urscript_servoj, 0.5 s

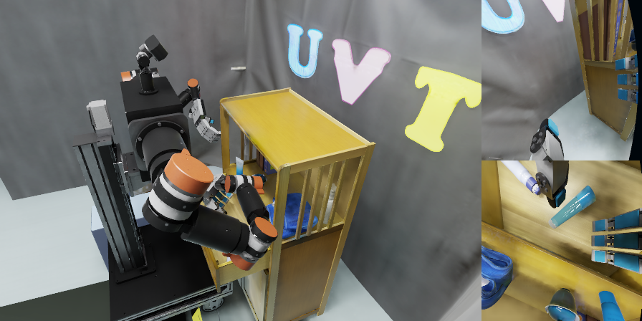R joints 145 -78 1 94 -110 36 -53, 226 -126 144, 53 -41 -74, -37 -90 23, 74, tips -100 -53 143, -122 -144 145, -93 -159 142, -67 -176 139. L joints -92 -53 -124 93 -101 -130 -27, 380 477 257, 93 0 -38, 0 -100 0, 144, tips -105 36 147, -157 205 127, -127 221 126, -94 234 127. Camera -69 -1056 1076, 31 76 -56, 93 -38 0
servoj([2.5320, -1.3686, 0.0180, 1.6478, -1.9214, 0.6259, -0.9207]) # right
rq_move(122) # right
set_thumb([-0.100, -0.053, 0.143]) # right
set_index([-0.122, -0.144, 0.145]) # right
set_middle([-0.093, -0.159, 0.142]) # right
set_ring([-0.067, -0.176, 0.139]) # right
servoj([-1.6123, -0.9164, -2.1577, 1.6149, -1.7614, -2.2662, -0.4727]) # left
rq_move(2) # left
set_thumb([-0.105, 0.036, 0.147]) # left
set_index([-0.157, 0.205, 0.127]) # left
set_middle([-0.127, 0.221, 0.126]) # left
set_ring([-0.094, 0.234, 0.127]) # left

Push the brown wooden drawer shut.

servoj([2.2312, -1.2757, 0.1671, 1.7938, -2.0401, 0.4242, -0.9077]) # right
rq_move(117) # right
set_index([-0.121, -0.143, 0.145]) # right
set_middle([-0.093, -0.158, 0.141]) # right
set_ring([-0.066, -0.176, 0.139]) # right
rq_move(1) # left
set_thumb([-0.105, 0.035, 0.147]) # left
set_ring([-0.095, 0.235, 0.127]) # left
